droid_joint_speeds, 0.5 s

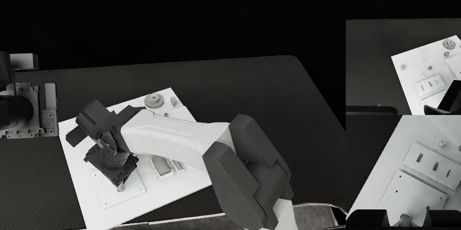R joints 49 123 99 -44 0 -1, 306 102 45, 26 29 -92, 76 -65 1, 13. L joints 1 73 71 -41 1 1, 341 255 213, 74 0 -68, -1 -100 0, 74. Camera -114 1 711, 69 -4 -72, -6 -100 0

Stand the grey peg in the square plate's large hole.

[0.00, 0.00, -0.02, 0.02, 0.00, 0.00, 0.99, 0.00, 0.00, 0.00, 0.00, 0.00, 0.00, 0.00]
